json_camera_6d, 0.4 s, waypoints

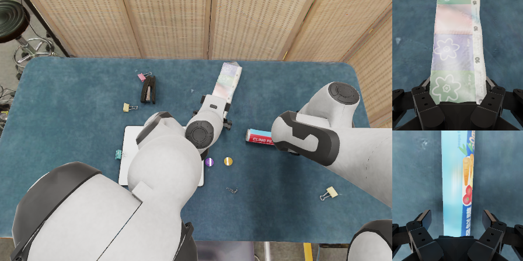R 336 32 845, 0 36 93, -14 92 -35, 77. L 68 -49 887, 18 -18 97, 94 31 -12, 68. Camera 839, 0 -36 -93
{"right": {"position": [0.336, 0.032, 0.845], "rotation": [0.990, 0.133, -0.056, -0.144, 0.924, -0.354], "gripper": 0.077}, "left": {"position": [0.068, -0.049, 0.887], "rotation": [0.283, -0.932, -0.227, 0.942, 0.315, -0.119], "gripper": 0.068}}

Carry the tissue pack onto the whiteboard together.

{"right": {"position": [0.321, -0.003, 0.791], "rotation": [0.999, -0.050, 0.021, 0.054, 0.932, -0.359], "gripper": 0.085}, "left": {"position": [0.068, -0.049, 0.887], "rotation": [0.282, -0.932, -0.228, 0.942, 0.315, -0.120], "gripper": 0.027}}
